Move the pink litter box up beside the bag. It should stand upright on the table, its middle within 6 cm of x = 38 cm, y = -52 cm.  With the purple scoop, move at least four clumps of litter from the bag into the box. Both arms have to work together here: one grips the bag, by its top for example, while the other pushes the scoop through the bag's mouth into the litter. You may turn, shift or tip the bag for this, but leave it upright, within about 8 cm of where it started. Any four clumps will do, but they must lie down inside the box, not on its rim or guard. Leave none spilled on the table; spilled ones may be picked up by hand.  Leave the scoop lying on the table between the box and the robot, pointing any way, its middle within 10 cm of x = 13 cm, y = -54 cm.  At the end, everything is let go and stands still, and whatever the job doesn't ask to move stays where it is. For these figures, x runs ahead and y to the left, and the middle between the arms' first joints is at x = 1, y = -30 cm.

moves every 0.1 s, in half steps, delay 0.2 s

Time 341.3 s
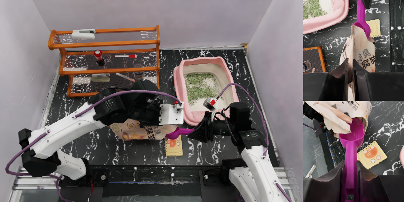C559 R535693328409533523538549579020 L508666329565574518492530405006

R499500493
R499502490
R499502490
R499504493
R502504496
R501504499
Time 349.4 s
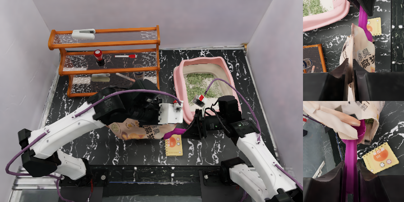C559 R528693328407536509529558576020 L507666330564575519494530405006

R499500517509504498490 L504500499
R499500517509504498490 L504500499
R501500516509504498490 L504500499
R501502516506504497490 L504500499
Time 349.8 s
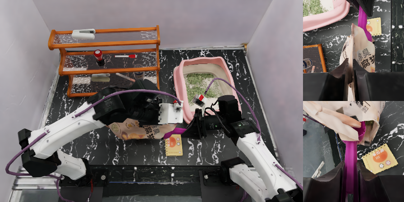C559 R528693328407535509529557577020 L507666330564575519494530405006

R502504511504504496490 L504500499
R503504503
L494504497
R502504496 L492504497
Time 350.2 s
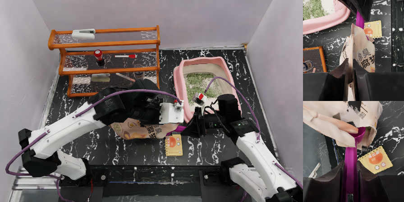C559 R528693331407536511530553579020 L509665330566573519494531405006

R502504496 L493504498
R502504496 L492504497
R501504499500500500490 L492504497
R500504500507498502490 L493504498
R499504501510496502490 L493504498
R499504501514494504490 L493504498
R496504501517494504490 L493504498
R496504501518494505490 L493504498
